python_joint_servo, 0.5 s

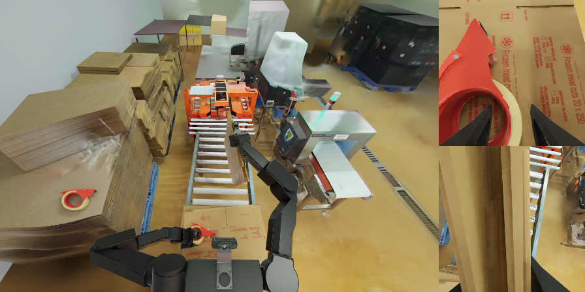R joints -101 14 75 -62 -73 -34 81, 653 -96 1386, 59 6 -81, 17 -98 5, 29. L joints 39 -65 -81 126 43 -22 -34, 209 136 995, 1 -62 -78, -100 0 -1, 44. Camera -73 45 2155, 67 -4 -74, -2 -100 3
right.servo_j([-1.769, 0.249, 1.316, -1.088, -1.278, -0.602, 1.413])
right.gripper.move(0.029)
left.servo_j([0.684, -1.127, -1.407, 2.200, 0.747, -0.380, -0.590])
left.gripper.move(0.044)

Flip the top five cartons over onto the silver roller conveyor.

right.servo_j([-1.830, 0.199, 1.506, -1.060, -1.226, -0.424, 1.351])
right.gripper.move(0.000)
left.servo_j([0.736, -1.247, -1.381, 2.228, 0.830, -0.475, -0.576])
left.gripper.move(0.045)
